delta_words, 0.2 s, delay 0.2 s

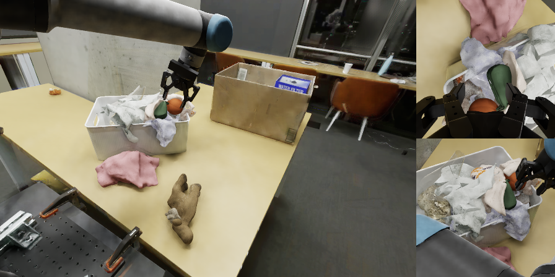R -106 303 719, -36 93 7, -92 -37 13, 59. Camera 549, 4 54 84, 100 -7 0

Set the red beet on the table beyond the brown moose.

R left 7 down 1 away 7 tipnear 1 cw 1 open 1
